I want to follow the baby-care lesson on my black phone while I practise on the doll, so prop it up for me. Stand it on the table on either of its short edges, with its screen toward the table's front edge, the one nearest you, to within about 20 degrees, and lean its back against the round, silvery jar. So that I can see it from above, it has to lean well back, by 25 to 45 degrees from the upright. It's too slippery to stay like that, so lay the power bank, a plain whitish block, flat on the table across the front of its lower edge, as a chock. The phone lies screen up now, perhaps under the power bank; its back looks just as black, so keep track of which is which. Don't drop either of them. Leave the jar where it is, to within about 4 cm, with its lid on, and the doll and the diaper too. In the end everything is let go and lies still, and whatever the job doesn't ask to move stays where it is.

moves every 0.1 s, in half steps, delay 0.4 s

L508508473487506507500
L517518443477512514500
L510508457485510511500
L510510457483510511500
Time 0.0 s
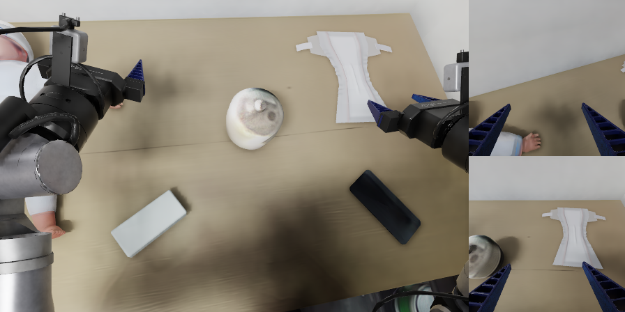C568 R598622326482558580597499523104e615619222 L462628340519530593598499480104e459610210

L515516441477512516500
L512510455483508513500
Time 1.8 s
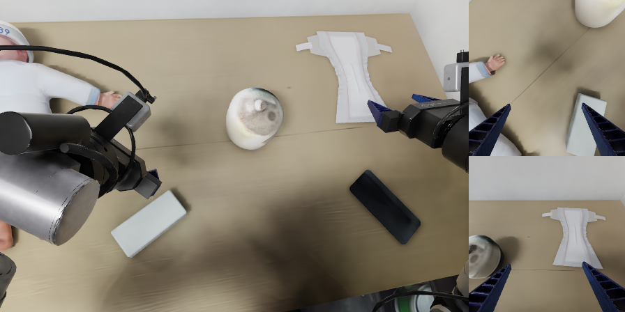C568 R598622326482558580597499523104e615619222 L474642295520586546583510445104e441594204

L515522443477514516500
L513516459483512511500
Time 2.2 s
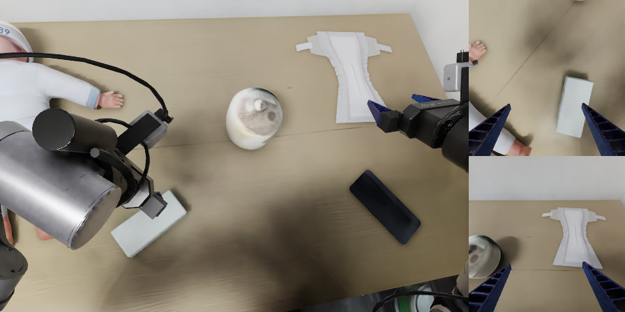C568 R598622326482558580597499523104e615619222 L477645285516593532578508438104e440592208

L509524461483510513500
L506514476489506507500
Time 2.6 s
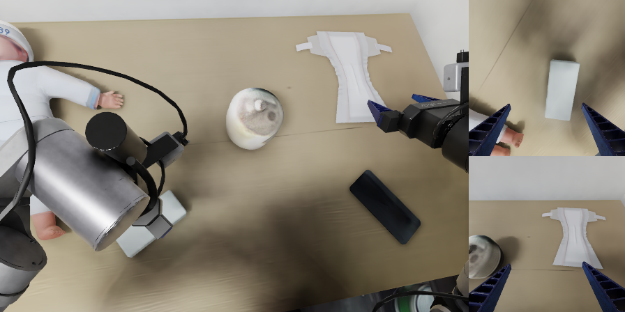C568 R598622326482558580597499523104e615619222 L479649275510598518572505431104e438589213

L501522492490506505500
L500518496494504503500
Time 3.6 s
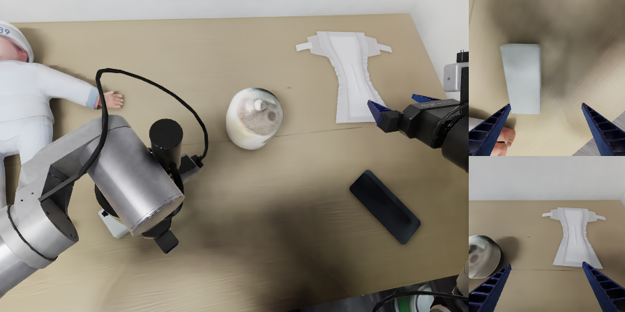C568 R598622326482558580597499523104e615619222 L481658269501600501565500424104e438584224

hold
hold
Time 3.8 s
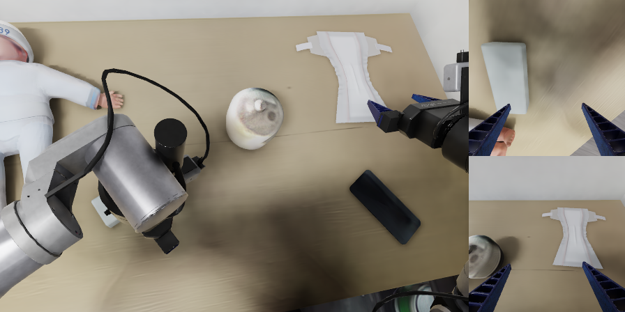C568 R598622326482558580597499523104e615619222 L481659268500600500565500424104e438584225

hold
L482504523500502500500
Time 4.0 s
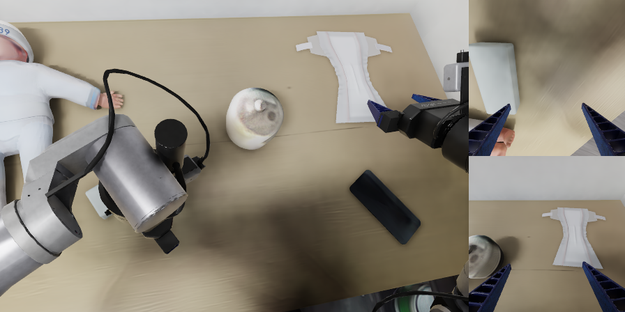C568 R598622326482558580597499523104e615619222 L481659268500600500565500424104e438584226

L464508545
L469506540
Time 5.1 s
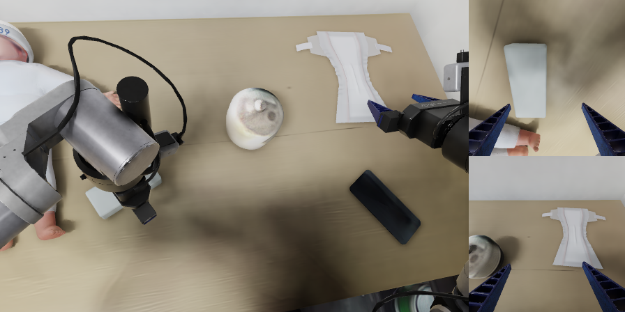C568 R598622326482558580597499523104e615619222 L470661281500600500563500422104e438581230

L493502511
L495502514
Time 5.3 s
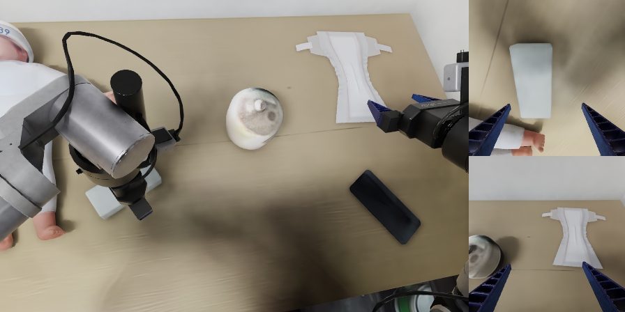C568 R598622326482558580597499523104e615619222 L469662283500600500562500422104e438580231

L493502513500502500500
L495502512
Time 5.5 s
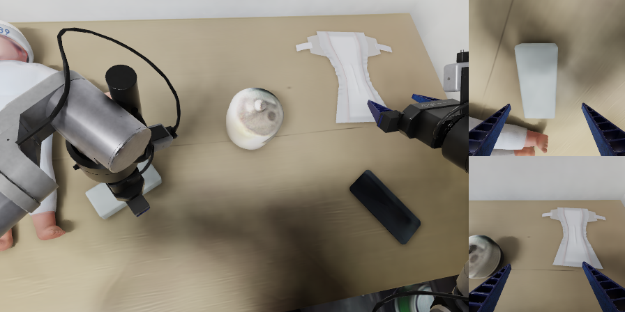C568 R598622326482558580597499523104e615619222 L467662285500600500562500422104e438580231

L500502506
hold
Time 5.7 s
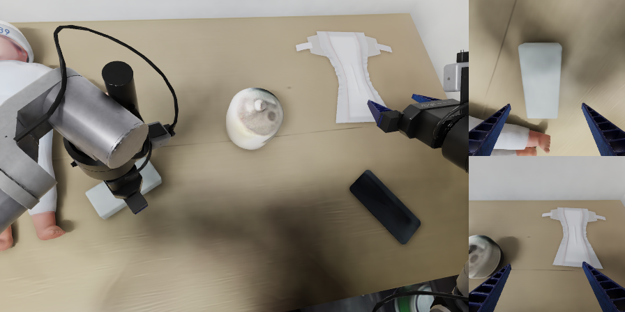C568 R598622326482558580597499523104e615619222 L466662286500600500562500422104e438580232

hold
hold
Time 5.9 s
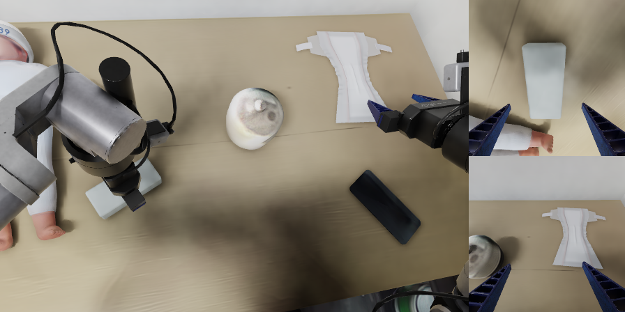C568 R598622326482558580597499523104e615619222 L466662287500600500562500422104e439580233

hold
hold
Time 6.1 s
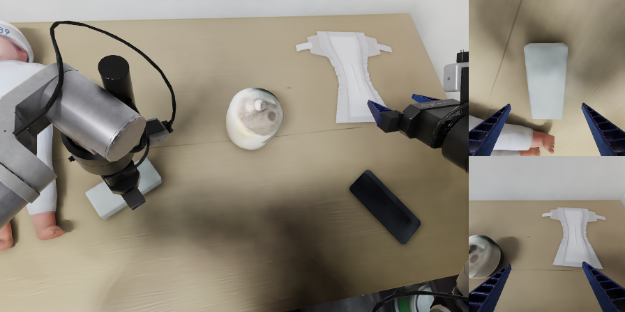C568 R598622326482558580597499523104e615619222 L465663287500600500562500422104e439581233

hold
L500524500
L502542500500502498500
L500546496
L498526498
L498522498
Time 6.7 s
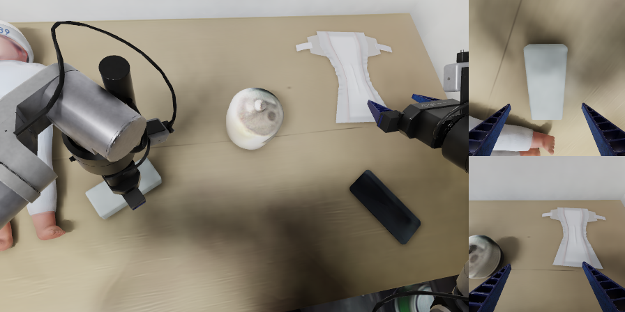C568 R598622326482558580597499523104e615619222 L466663288500600500562500421104e439581233

L498524500
L498524496
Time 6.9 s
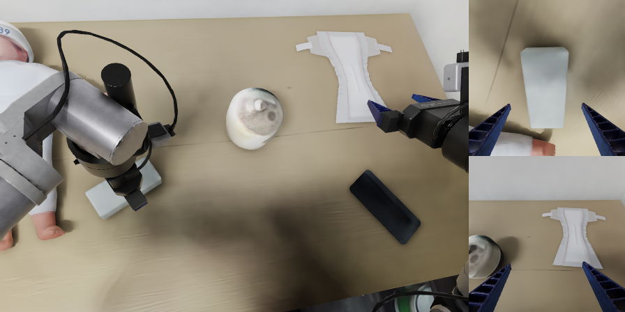C568 R598622326482558580597499523104e615619222 L466668288501600500561500421104e440583233

L498518498
L498516498
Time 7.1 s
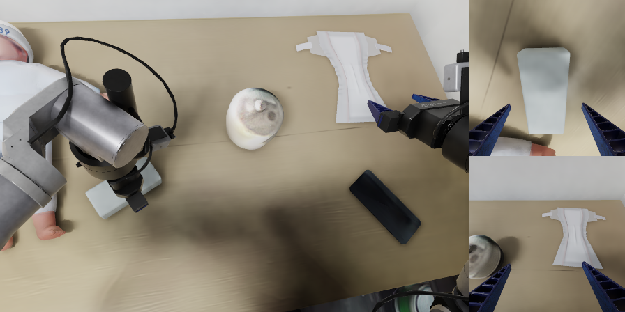C568 R598622326482558580597499523104e615619222 L466670288501600500561500421104e441584233

L498516498
L498518498
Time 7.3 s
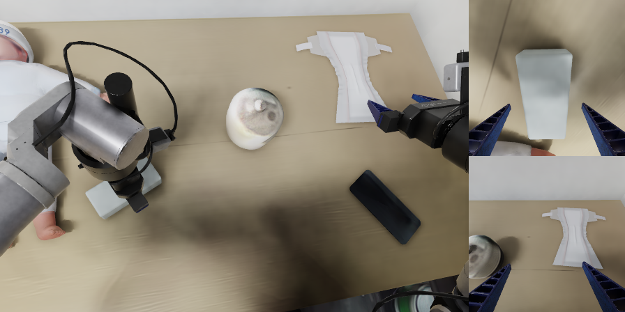C568 R598622326482558580597499523104e615619222 L466673288501600500561500421104e441585233

L498516498
L498510498
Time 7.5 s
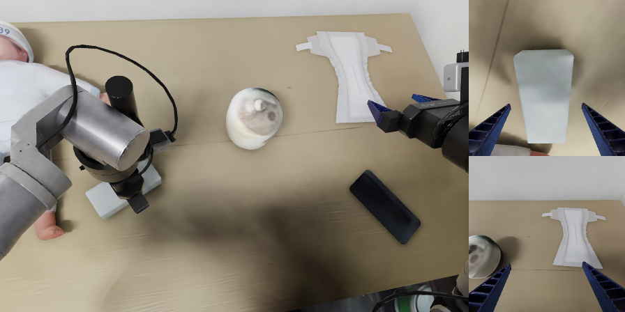C568 R598622326482558580597499523104e615619222 L466674288501600500561500421104e442586233

L498504500500500502460
L498502500500502502460
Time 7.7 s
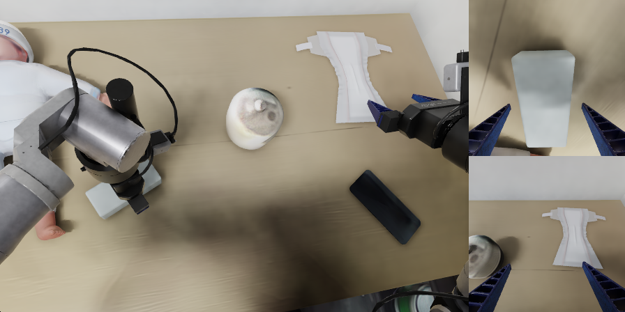C568 R598622326482558580597499523104e615619222 L466676288501600500561500421104e442587233

L498500500500500500460
L498500500500500500460
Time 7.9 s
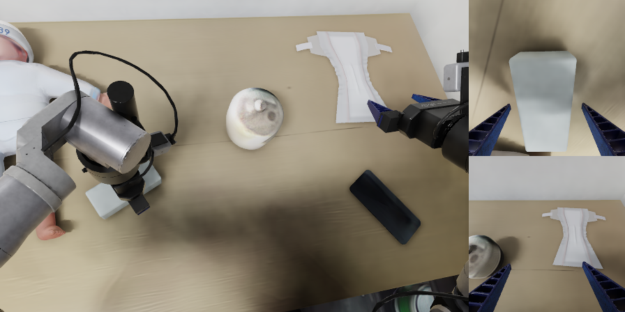C568 R598622326482558580597499523104e615619222 L466677288501600500561499421104e443587233

L498500498500500500460
L498500498500500500460
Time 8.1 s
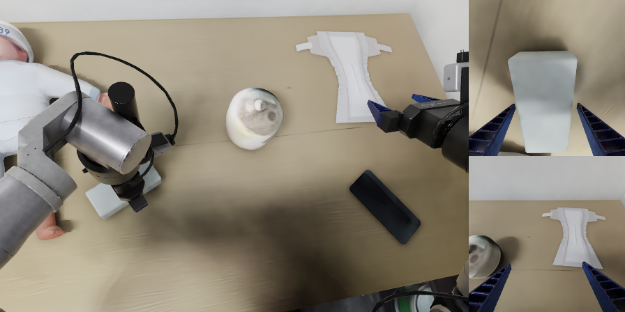C568 R598622326482558580597499523104e615619222 L466677288501600500561500421080e443587233

L498500498500500500460
hold
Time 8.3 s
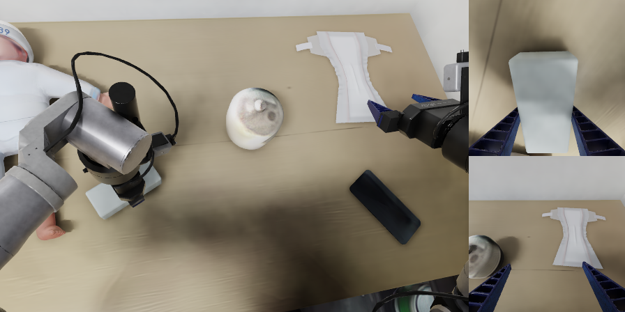C568 R598622326482558580597499523104e615619222 L466677288500600500561500420066e443587233

hold
hold
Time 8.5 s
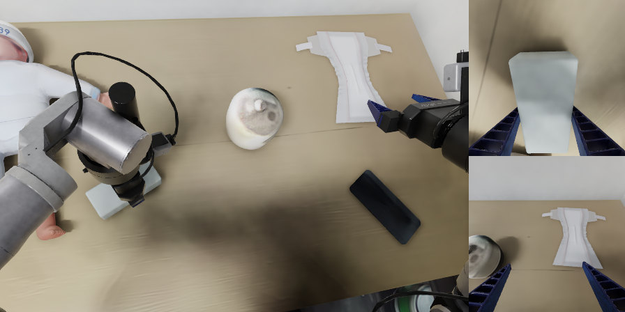C568 R598622326482558580597499523104e615619222 L466677288501600500561500420066e443587233

hold
L510468501500502500490
L520434502500504500490
L547440512502510500490
L565466513502512500490
L574482506502514498490
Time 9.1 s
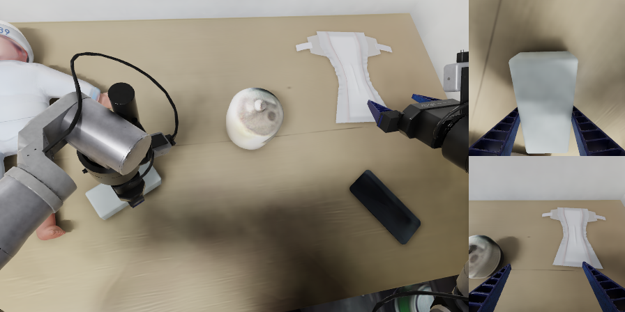C568 R598622326482558580597499523104e615619222 L466677287500600499560499420066e443587233

L572488506502512500490
L576492506500512500490
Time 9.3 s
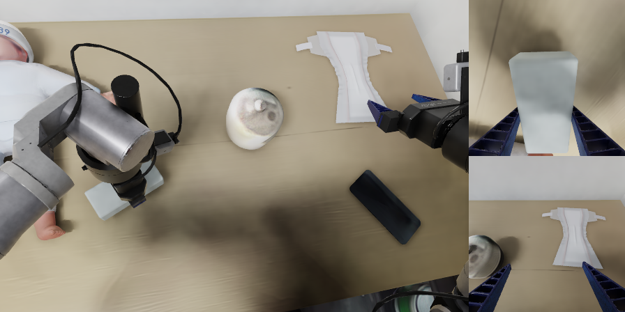C568 R598622326482558580597499523104e615619222 L469670287500600499559499419066e442585234

L578492508500514500490
L574492508502512500490
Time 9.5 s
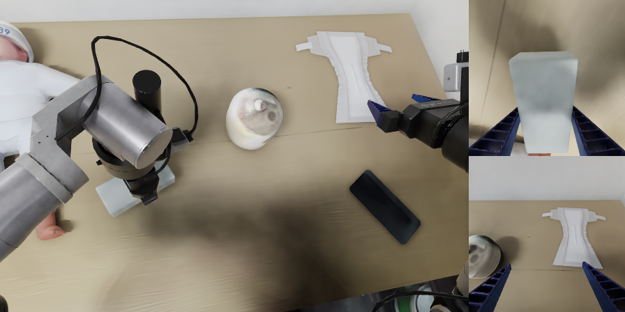C568 R598622326482558580597499523104e615619222 L476668287500600499556499417066e444586236

L576492506502512500490
L574494506502512500490
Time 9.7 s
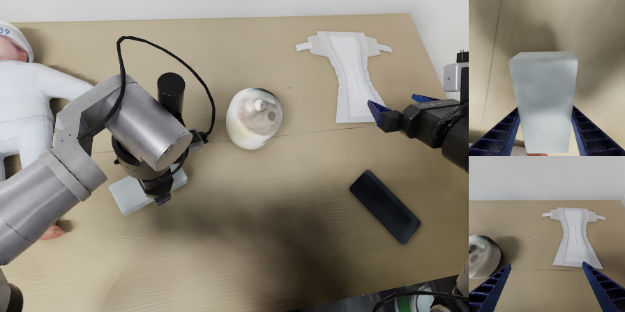C568 R598622326482558580597499523104e615619222 L483667288500600499552499415066e446587239

L576492508502512498490e537494543
L576492506500512500490e538490545
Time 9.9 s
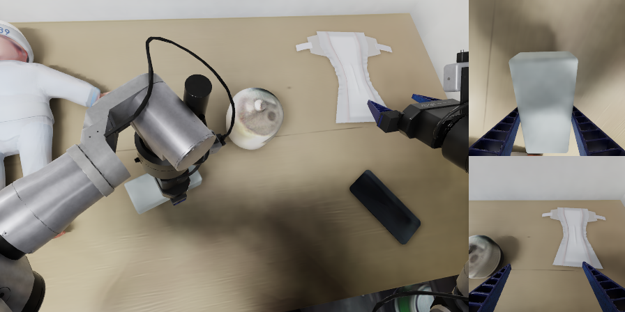C568 R598622326482558580597499523104e615619222 L490666288500600499549499413066e450589242

L574492508502514500490
L574494506502514500490
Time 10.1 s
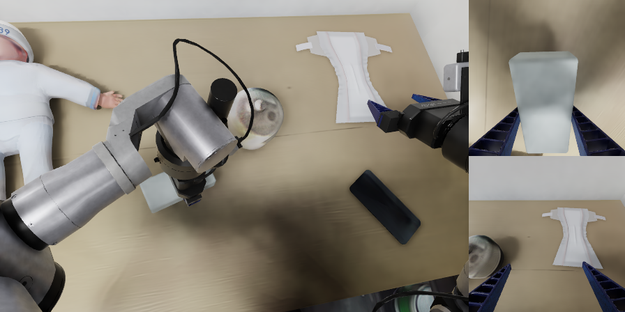C568 R598622326482558580597499523104e615619222 L497666288500600499545499411066e454590246

L572494506500512500490
L574492506500512500490e551488540
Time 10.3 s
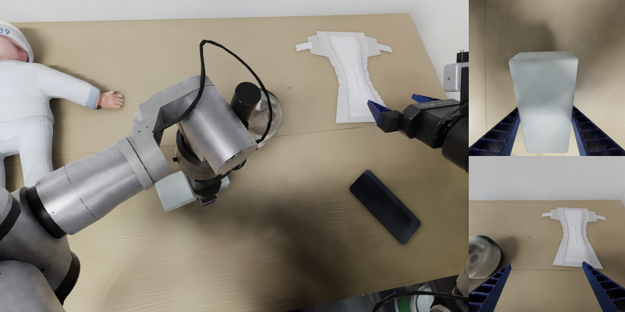C568 R598622326482558580597499523104e615619222 L505665288500600499542499409066e458590249

L572492506502510500490e551482540
L572492508502512500490
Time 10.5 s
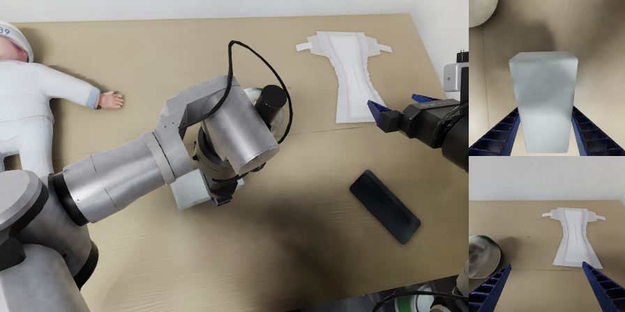C568 R598622326482558580597499523104e615619222 L512665289500600499537499407066e463591253

L568494506500512500490
L544496506500508500490
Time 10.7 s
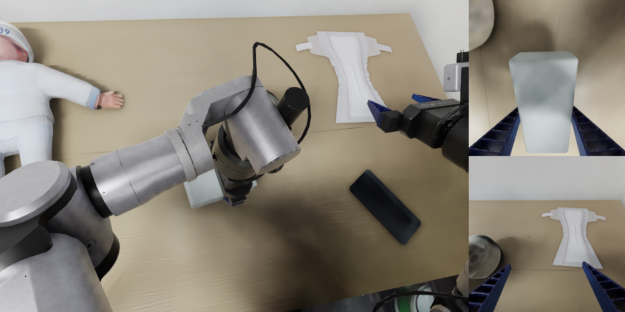C568 R598622326482558580597499523104e615619222 L520664289500600499533499406066e468591256

L534496505502506500490
L534496503e528480520
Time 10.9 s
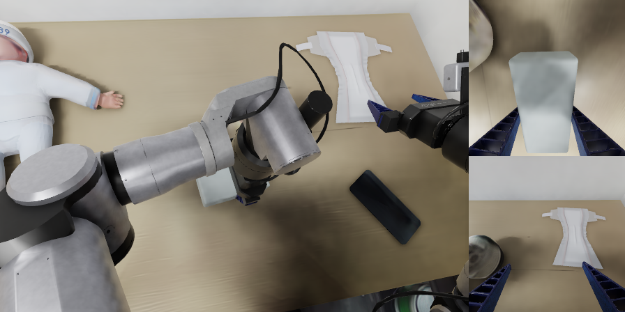C568 R598622326482558580597499523104e615619222 L527664289500600499530499404066e473589260

L538494503502506500490e528476522
L528496506502506502490
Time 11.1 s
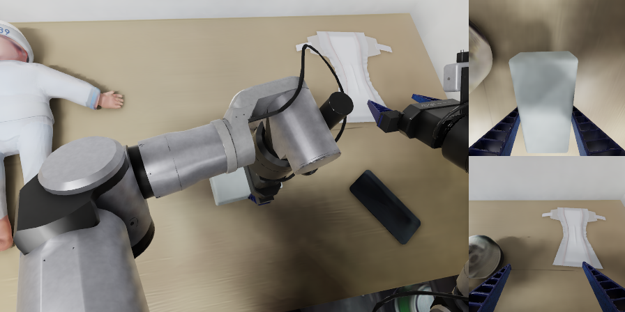C568 R598622326482558580597499523104e615619222 L533664290500600499526499403066e478589262

L526498502
L522496502500504500490
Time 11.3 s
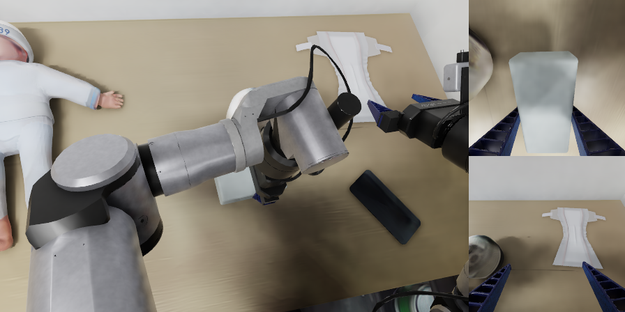C568 R598622326482558580597499523104e615619222 L536663290500600499525499403066e481589263

L518496503
L518496503e513482511
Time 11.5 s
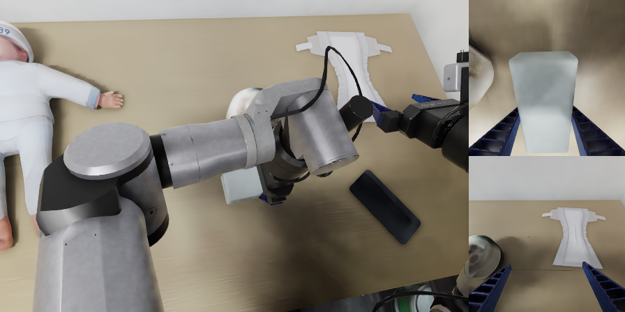C568 R598622326482558580597499523104e615619222 L539663290500600500523500403066e483587265

L518498501500504500490e513482513
L516496505
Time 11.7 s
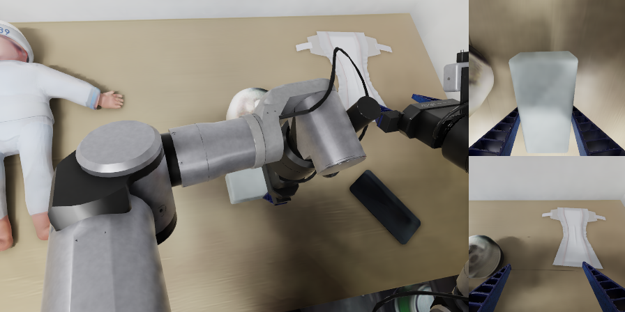C568 R598622326482558580597499523104e615619222 L541663290500600499522499402066e485586266

L510498501
L508498501
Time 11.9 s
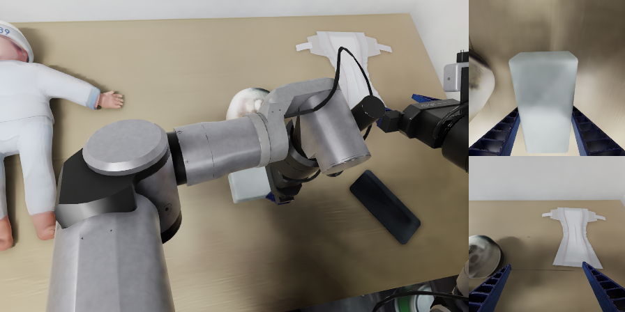C568 R598622326482558580597499523104e615619222 L542663290500600499521499402066e487586266

L506498502
L506498502
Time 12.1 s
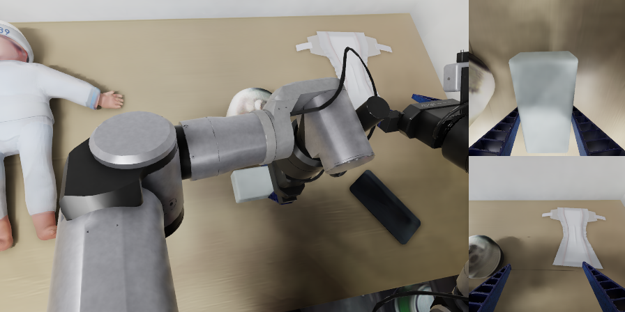C568 R598622326482558580597499523104e615619222 L544663290499600499520499402066e488584267

L504496500
L506496500
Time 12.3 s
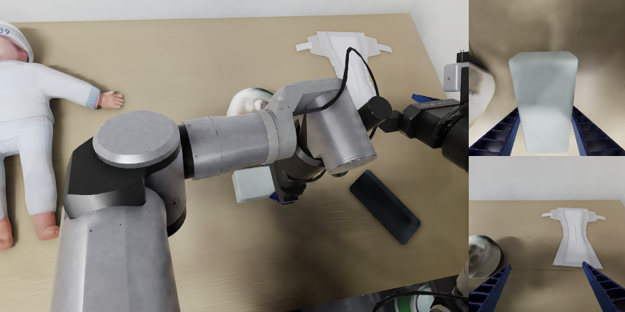C568 R598622326482558580597499523104e615619222 L544663290499600499520499402066e488584268

L504498500
hold
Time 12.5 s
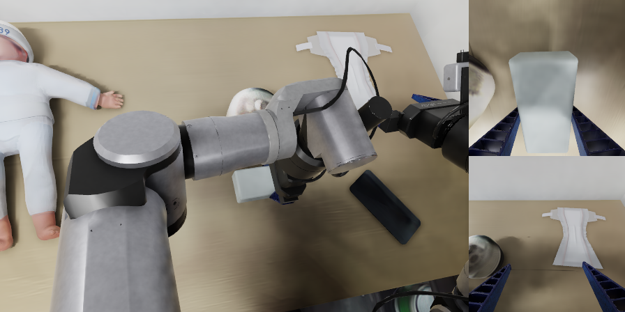C568 R598622326482558580597499523104e615619222 L544663290499600499520499402066e489584268

hold
hold
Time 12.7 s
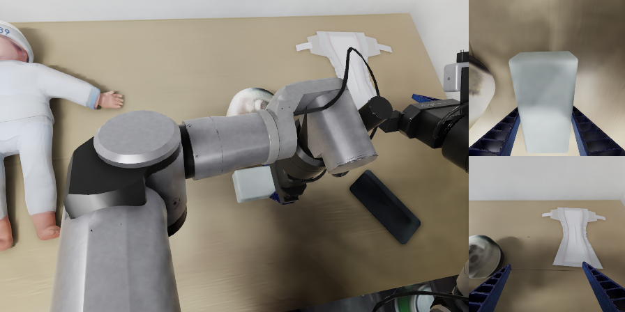C568 R598622326482558580597499523104e615619222 L544663290499600499520499402066e489584268

L502524498
L502542496502500498490
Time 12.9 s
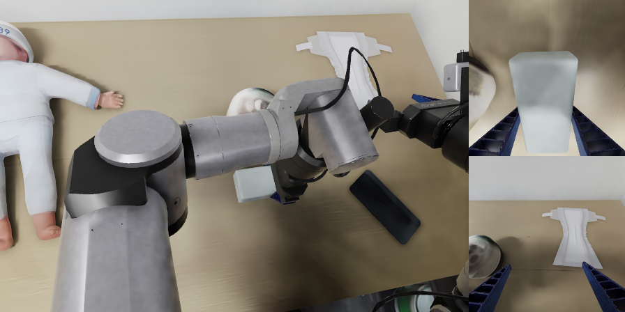C568 R598622326482558580597499523104e615619222 L545663290499600499520499402066e489584268

L500546494
L498526496
L500522498
L500524500
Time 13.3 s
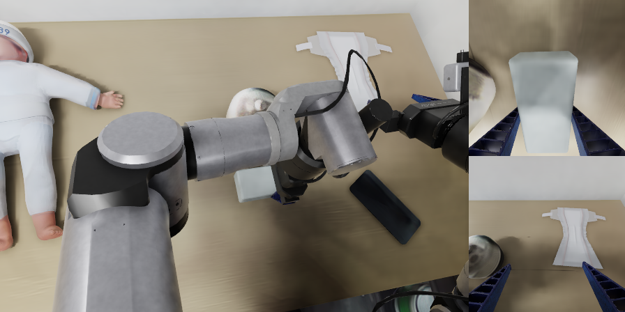C568 R598622326482558580597499523104e615619222 L545665290500600500520500402066e489585267

L498524498
L498518498
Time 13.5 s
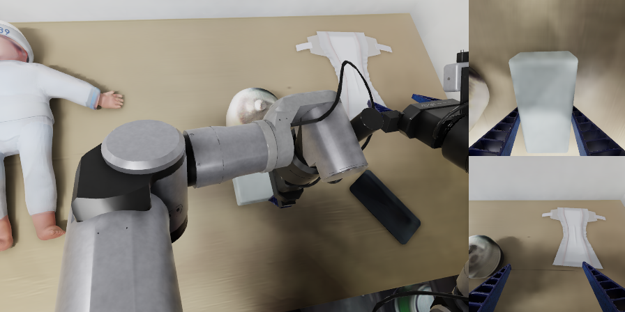C568 R598622326482558580597499523104e615619222 L545669290500600500520500402066e489587266

L498516498
L500516498
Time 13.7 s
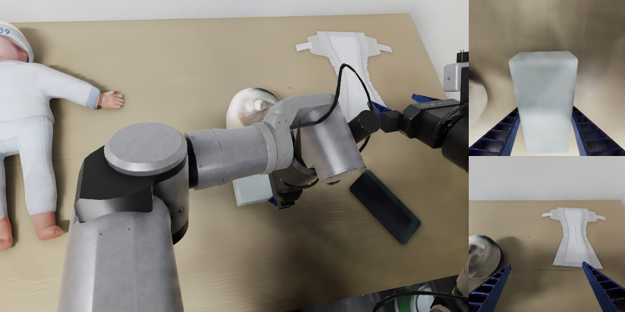C568 R598622326482558580597499523104e615619222 L546671290501600500520500402066e490587266

L500518498
L500518498
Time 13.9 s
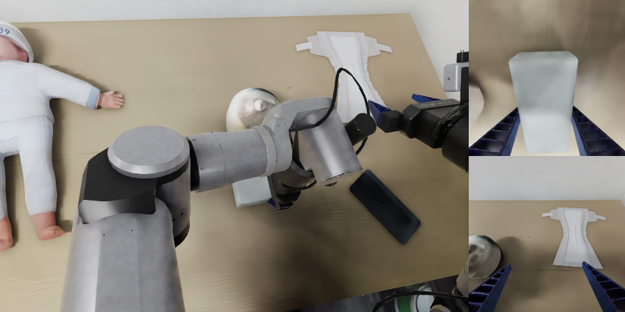C568 R598622326482558580597499523104e615619222 L546673290500600500520500402066e490588265

L498510498
L498504500
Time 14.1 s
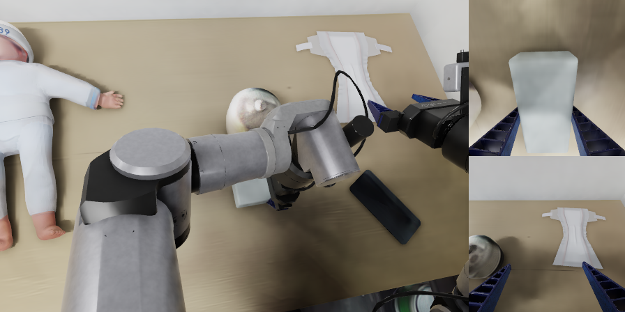C568 R598622326482558580597499523104e615619222 L546675290500600500520500402066e491589265

hold
hold
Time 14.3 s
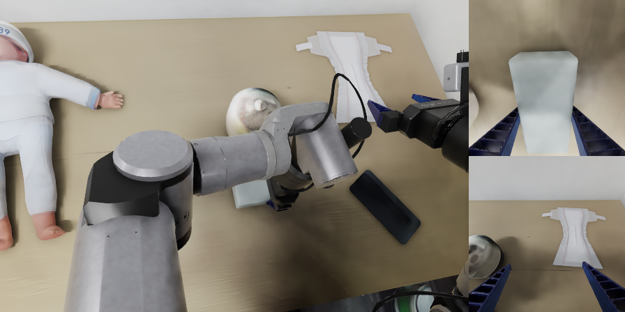C568 R598622326482558580597499523104e615619222 L546676290501600500520500402066e491590265

hold
hold
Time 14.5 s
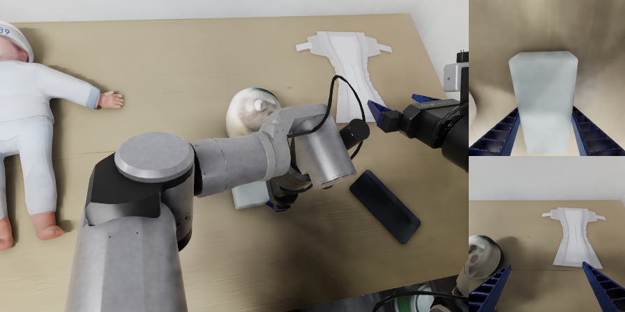C568 R598622326482558580597499523104e615619222 L546677290500600500520500402066e491590264

R514518479489494493500 L500500500500502500538
R529534458477490488500 L500500500500500500538
R529524468483494491500e565484509 L500500500500500500532
R527522468483492491500e578480508 L500470500500500500511
